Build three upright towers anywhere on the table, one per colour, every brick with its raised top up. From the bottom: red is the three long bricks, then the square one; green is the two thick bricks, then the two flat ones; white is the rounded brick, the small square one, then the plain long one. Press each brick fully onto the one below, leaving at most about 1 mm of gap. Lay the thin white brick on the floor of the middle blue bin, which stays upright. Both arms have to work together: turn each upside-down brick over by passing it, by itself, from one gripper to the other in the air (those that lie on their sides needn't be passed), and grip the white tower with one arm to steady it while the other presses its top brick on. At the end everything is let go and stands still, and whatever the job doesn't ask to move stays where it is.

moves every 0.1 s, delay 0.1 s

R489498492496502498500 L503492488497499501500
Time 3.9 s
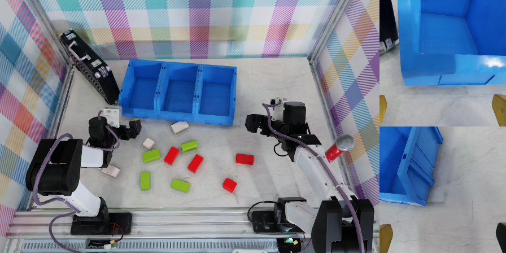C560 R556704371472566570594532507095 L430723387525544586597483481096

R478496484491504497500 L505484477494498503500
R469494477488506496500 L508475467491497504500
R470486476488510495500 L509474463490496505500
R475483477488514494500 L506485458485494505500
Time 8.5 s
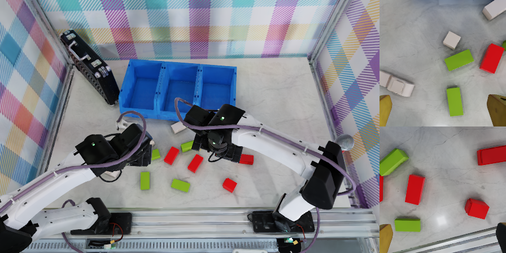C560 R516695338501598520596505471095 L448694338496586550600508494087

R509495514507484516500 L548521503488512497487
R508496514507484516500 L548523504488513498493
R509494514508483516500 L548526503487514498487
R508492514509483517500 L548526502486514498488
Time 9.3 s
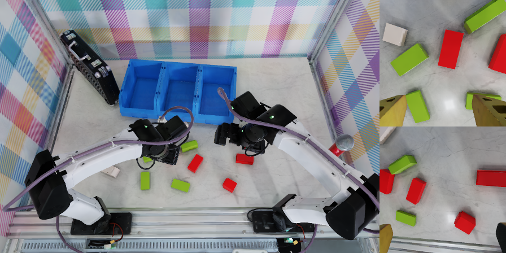C560 R529693343474594522595529491095 L472708342499596529596508474059

R506491513511481517500 L545528498485515499500
R506490513512480518500 L545529497484515500500
R506490512512481517500 L543529496484515500500
R505490511512481517500 L536529494485513500500
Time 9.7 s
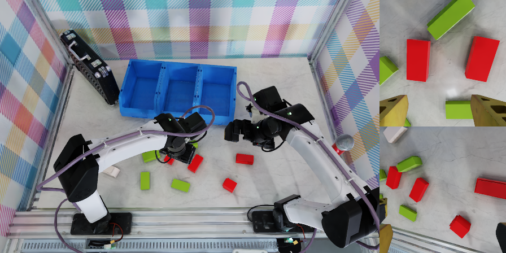C560 R535692346460589520591541501095 L485714344500598518593506463057

R503490509512482515500 L528527492486512500500
R502492507511483514500 L521525491488510501500
R500495505509485512500 L518522491489509501500
R500497503507487510500 L513521490489508501500
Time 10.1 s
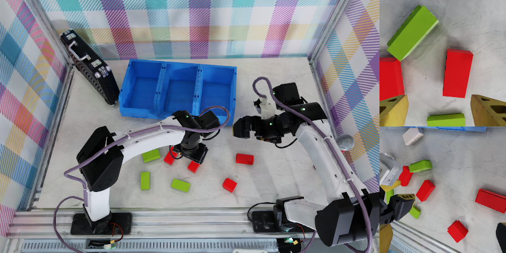C560 R539690349447582522585551514095 L494720345501599511589504455057

R500498502506489509500 L509520490490507501500
R501497501506490508500 L505520489490506501500
R501496502505491508500 L504520489491505502500
R502496502505492508500 L505520490491505501500
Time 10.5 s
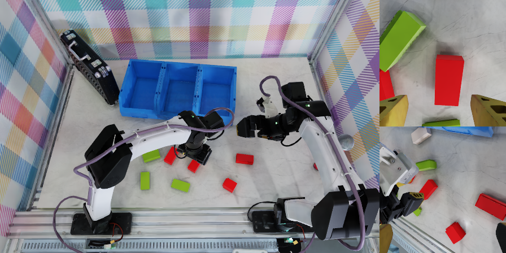C560 R541690350441579520581555521095 L497723345501600508588503452057

R502495503505492508500 L505520491492504501500
R501493503506493507500 L504518491492504501500
R498492503506494506500 L504515491493504500500
R496491503506495505500 L504513491493504500500
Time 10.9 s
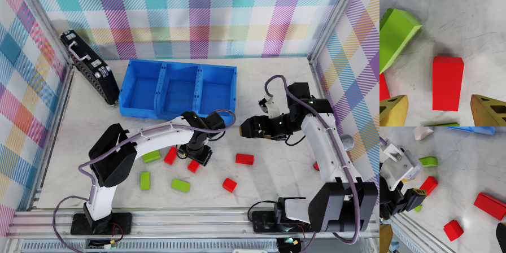C560 R543691350438576516578558524095 L498726345500600506587503451057

R496491504506497505500 L504512491493504499500
R497491504506498504500 L504512491494504499500
R497492504505498504500 L503512491494503500500
R498493504505498503500 L502511493495503500500
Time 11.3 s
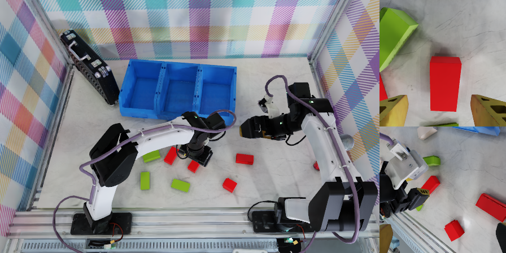C560 R542690350436575516576559526095 L498726344500600505587502450057

R499494504505499502500 L501508495496502500500
R500496503504499501500 L501504497
R500497502
R500498502
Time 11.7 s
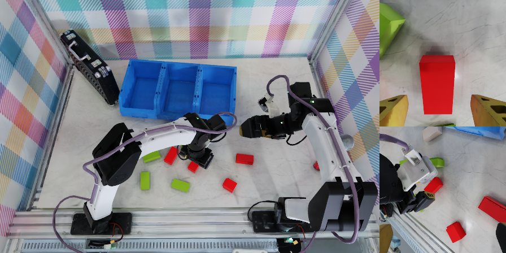C560 R542689350434573516574560529095 L499728343500600501585500448057

R500498502 L498502500
R500498502 L498501500
R500498502 L498501500
L498501500
L498501500
L498501500
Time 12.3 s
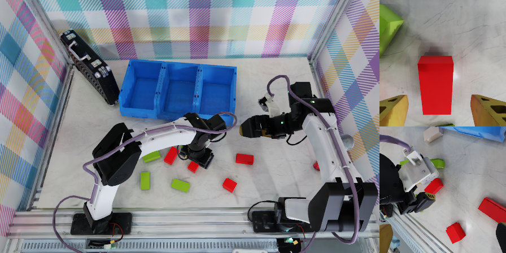C560 R542689351434573517574560530095 L499728343501600501585500448057

L498501500
L498501500
L498501500
L498501500
L498501500
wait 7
L499505500
L499510500
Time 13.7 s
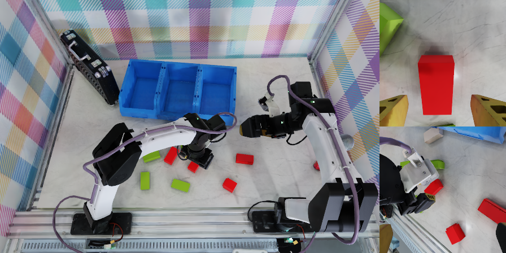C560 R542689351434573518574560530095 L499729342500600500585500448057

L499512501
L502508502
L504506504
L504506504
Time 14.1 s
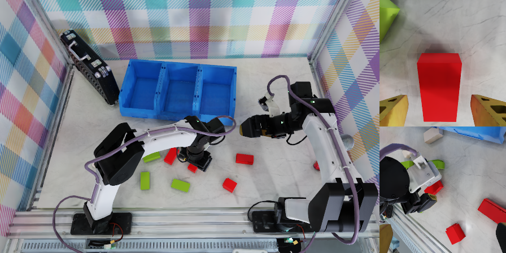C560 R542689351434573518574560530095 L497732341498600499585501448057

L503508504
L502509503501501499500
L503507503
L504504503
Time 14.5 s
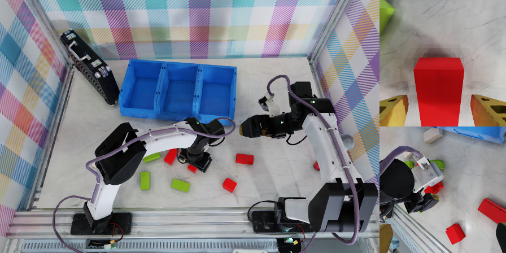C560 R542689351434573518574560530095 L497735341498600499585501448057

L504501504
L503500504
L503499504
L503499503
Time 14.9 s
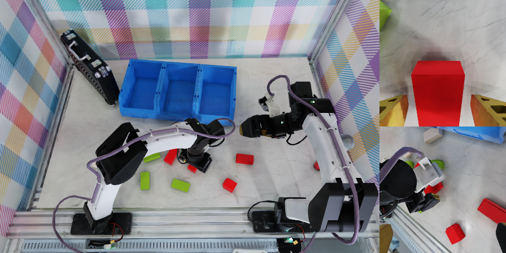C560 R542689351434573518574560530095 L498735342499600499585501448057

L503499502
L502499502
L501499502
hold
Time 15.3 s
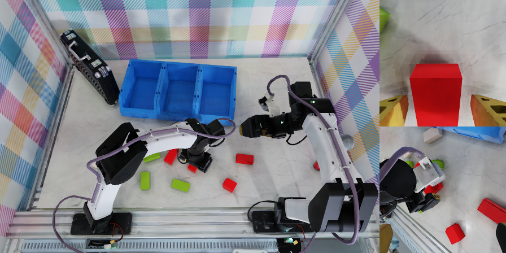C560 R542689351434573518574560530095 L498735342500600500585500447057

hold
hold
L501499500500500500460
L501499500500500500460
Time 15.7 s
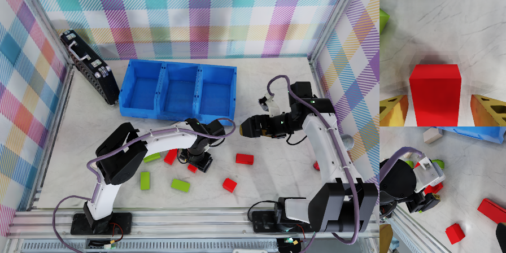C560 R542689351434573518574560530095 L498735342500600500585500447048

L500499501500500500462
L500499501500499500470
L500499501500499500470
L501499500500500500470
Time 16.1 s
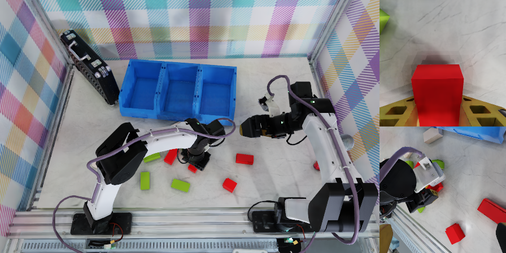C560 R542689351434573518574560530095 L498735342500600500585500447031

R493500500499503504500 L501491500
R487500501499505509500 L501483500
R477501502498508515500 L500471501501500498490
R467504500496509521500 L497460500501500497490
R461503501493508525500 L492457500504502492490
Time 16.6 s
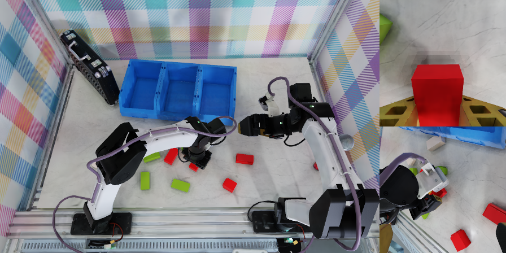C560 R538689351430568523572565525095 L499733343500600500585500447031

R460499505493508527500 L491453501507504486490
R462496507493505527500 L489457503510505481490
R465495506493503525500 L490466505512505478490
R468494505492500524500 L495473508513506475490
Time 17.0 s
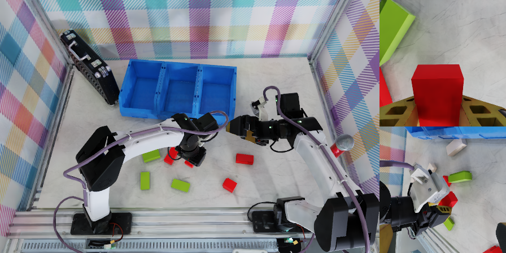C560 R528690352420555524559579515095 L495722342510599506583495444031

R469494504492498523500 L500474510514507473490
R470496502492496522500 L504470512516508470490
R470500501490495521500 L506468513517509469490
R470501501489493519500 L508466513517509469490
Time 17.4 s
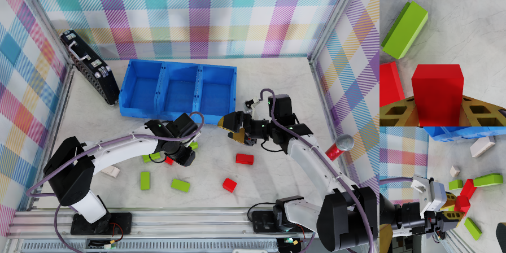C560 R520688353411539522542590509095 L489719343529594515578485440031

R471500500489492518500 L509464513517509469490
R471499500490491517500 L509463512518510469490
R473500497490489516500 L507462511518510468490
R473501497489488515500 L507460511519510468490
